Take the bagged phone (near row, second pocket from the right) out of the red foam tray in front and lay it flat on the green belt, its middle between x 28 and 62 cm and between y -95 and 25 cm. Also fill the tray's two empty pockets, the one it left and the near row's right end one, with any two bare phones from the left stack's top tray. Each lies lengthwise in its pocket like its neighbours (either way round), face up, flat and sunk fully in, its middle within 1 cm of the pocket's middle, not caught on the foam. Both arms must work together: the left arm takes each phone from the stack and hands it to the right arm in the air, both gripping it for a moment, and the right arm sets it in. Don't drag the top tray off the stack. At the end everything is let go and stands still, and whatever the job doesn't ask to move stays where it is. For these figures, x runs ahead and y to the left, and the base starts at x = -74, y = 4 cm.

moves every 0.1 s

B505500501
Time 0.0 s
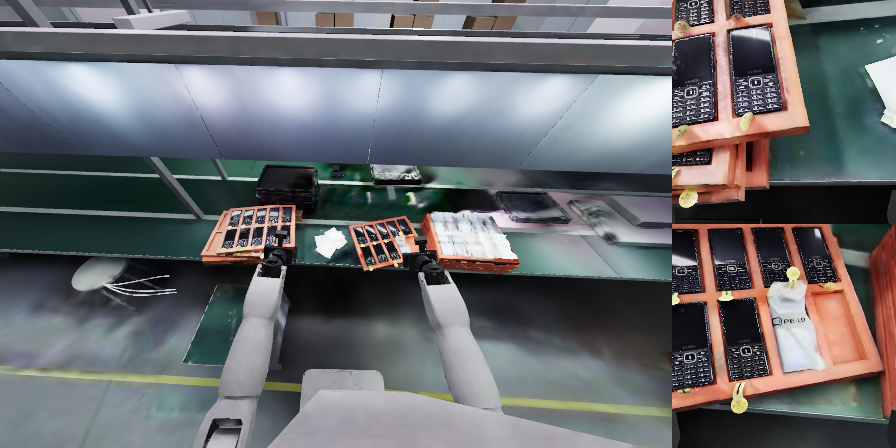C551 R593685359511562578598482501089e584652208 L446684363492562578599515498089e452652212 E500551

R498502499 B510500500
R497502499 B514500500
R498501499 B518500500
B519500500
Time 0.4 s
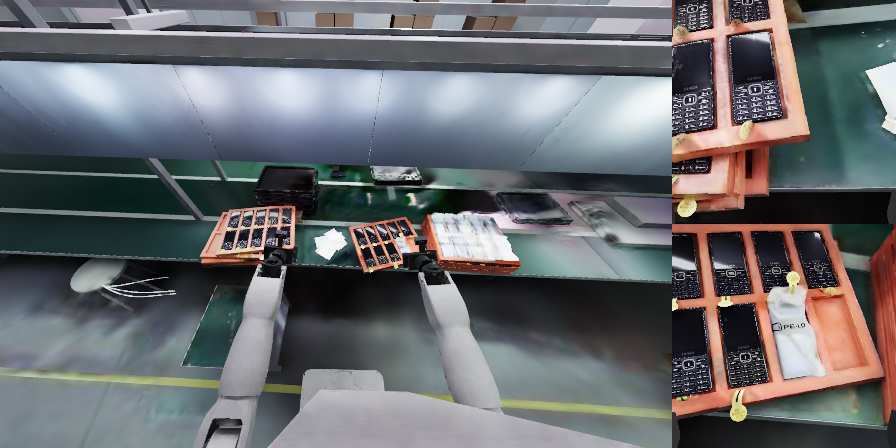C551 R591685356511562578598482500089e581652205 L443684361493562578599515497089e449652210 E500551

B519500500
B519500500
B519500500
B519500500
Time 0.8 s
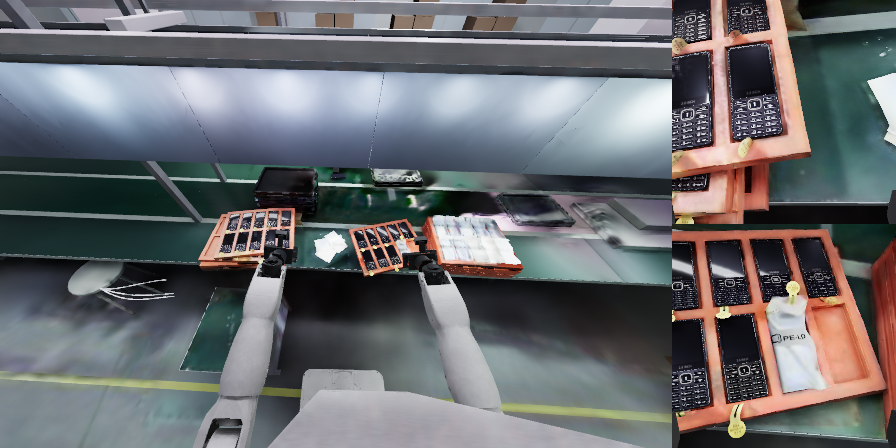C552 R595686354512562578598482500089e584654203 L448686359493562578599515497089e452654208 E500551

B520500500
B520500500
B520500500
B519500500
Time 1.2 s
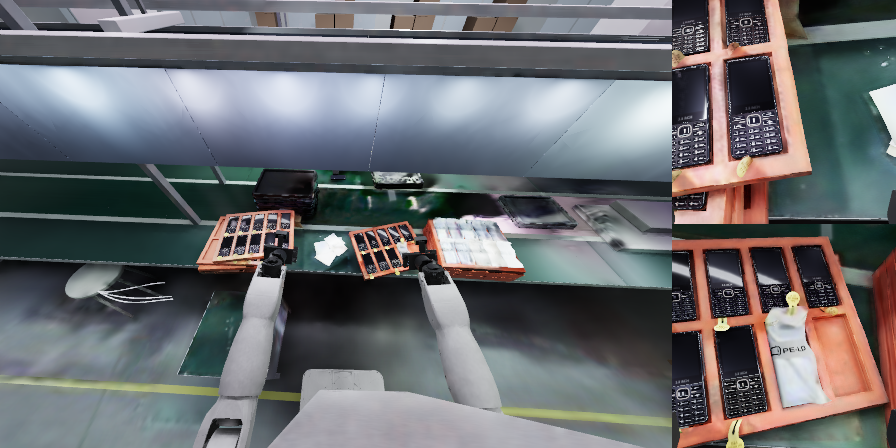C551 R588686363512562578598482499089e577654212 L441686369494562578599515496089e445654218 E500551

B519500500
B519500500
B519500500
B519500500
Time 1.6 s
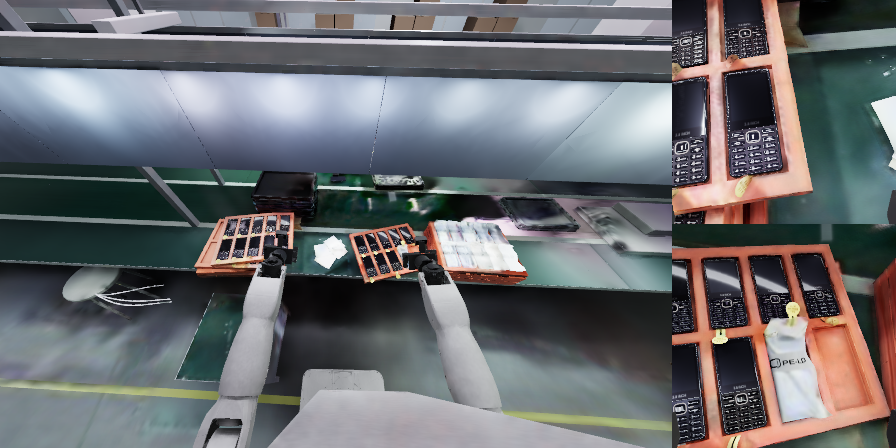C551 R590685354511562578598482500089e580653203 L443685359493562578599515498089e448653208 E500551

B519500500
B519500500
B520500500
B520500500
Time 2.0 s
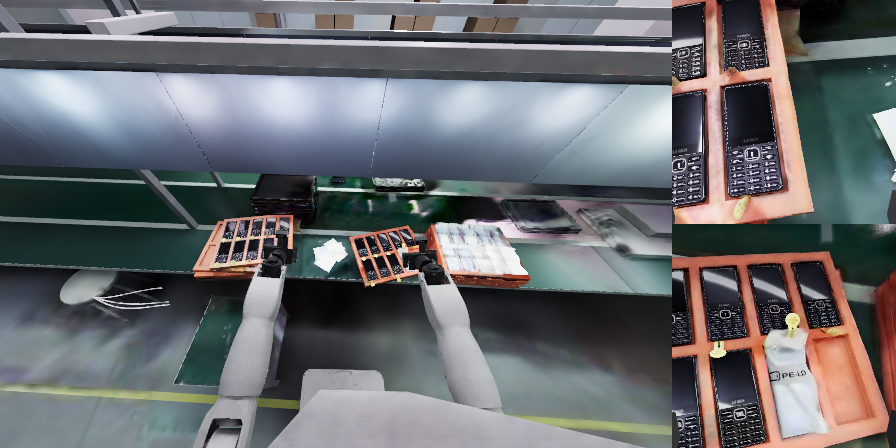C552 R589689357511562578598482500089e579656206 L442688362493562578599515497089e447656211 E500551

B520500500
B520500500
B519500500
B519500500
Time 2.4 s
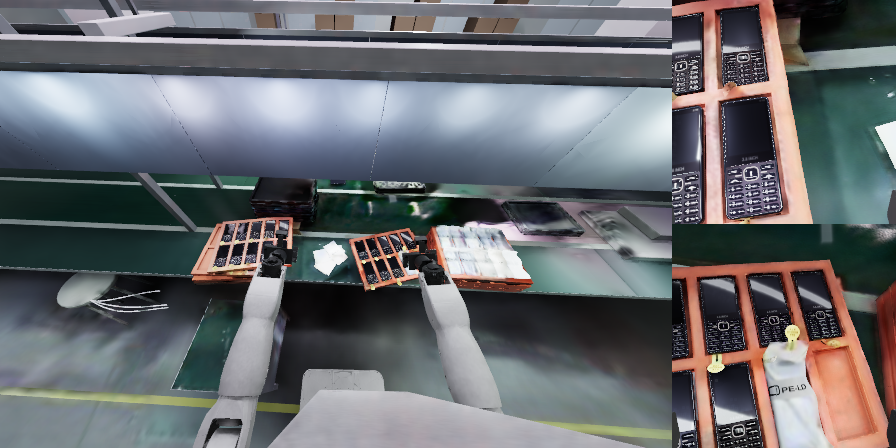C551 R593684362511562578598482501089e583652212 L445683367493562578599515498089e451652216 E500551

B519500500
B519500500
B519500500
B519500500
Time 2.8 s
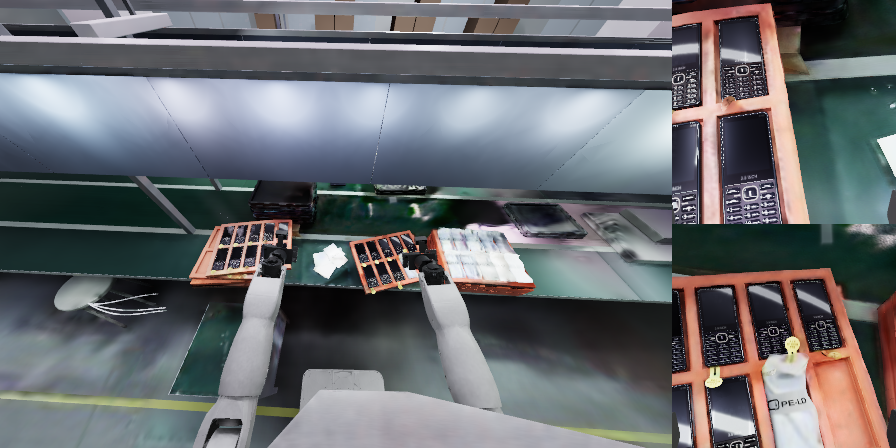C551 R591686354512562578598482500089e581653203 L444685359493562578599515497089e449653208 E500551

B519500500
B519500500
B520500500
B520500500
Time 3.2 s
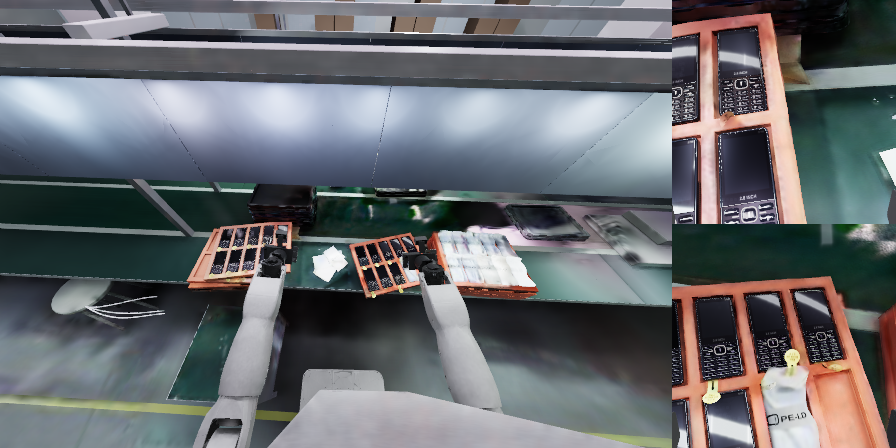C551 R589685360512562578598482500089e578653209 L442685366493562578599515497089e446653215 E500551

B520500500
B519500500
B519500500
B519500500
